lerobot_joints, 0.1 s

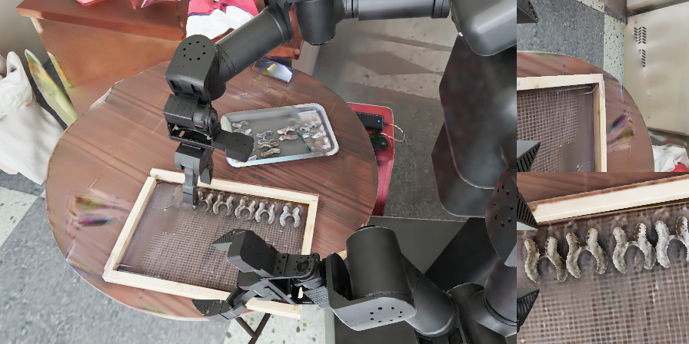R joints -81 -10 97 -46 13 -36 74, 533 -21 49, 4 -1 -100, 23 97 0, 61. L joints 3 8 5 -146 -1 82 -17, 480 222 133, 80 -14 -59, -17 -99 2, 108. Camera 347 520 846, 5 -61 -79, -100 -8 0
{"right_j1.pos": -81.1, "right_j2.pos": -10.1, "right_j3.pos": 96.9, "right_j4.pos": -46.1, "right_j5.pos": 12.9, "right_j6.pos": -35.8, "right_j7.pos": 74.2, "right_grip.pos": 57, "left_j1.pos": 3.0, "left_j2.pos": 7.9, "left_j3.pos": 5.1, "left_j4.pos": -145.5, "left_j5.pos": -0.6, "left_j6.pos": 82.0, "left_j7.pos": -16.7, "left_grip.pos": 100}

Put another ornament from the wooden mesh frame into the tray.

{"right_j1.pos": -81.1, "right_j2.pos": -8.2, "right_j3.pos": 97.2, "right_j4.pos": -42.5, "right_j5.pos": 13.5, "right_j6.pos": -38.7, "right_j7.pos": 73.3, "right_grip.pos": 56, "left_j1.pos": 3.0, "left_j2.pos": 7.9, "left_j3.pos": 5.1, "left_j4.pos": -145.5, "left_j5.pos": -0.6, "left_j6.pos": 82.0, "left_j7.pos": -16.7, "left_grip.pos": 100}
